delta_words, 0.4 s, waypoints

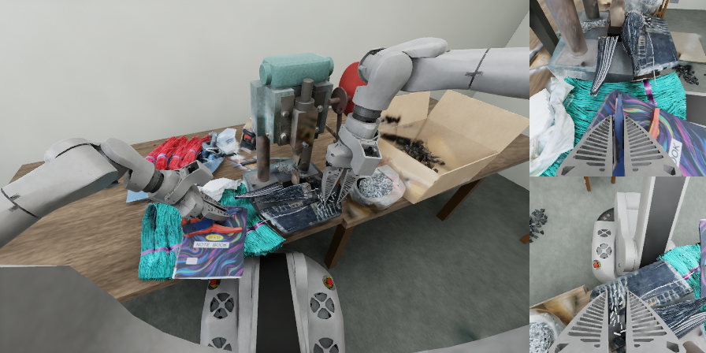R 192 453 418, -11 99 -7, -99 -11 0, 27. L -126 530 420, 52 81 26, 44 0 -90, 16. Base. Camera 532, 0 67 75, 100 0 0

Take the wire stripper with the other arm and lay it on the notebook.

R right 37 down 38 away 27 tipaway 5 ccw 16 tipright 6 open 1 L away 1 close 16 B500500500
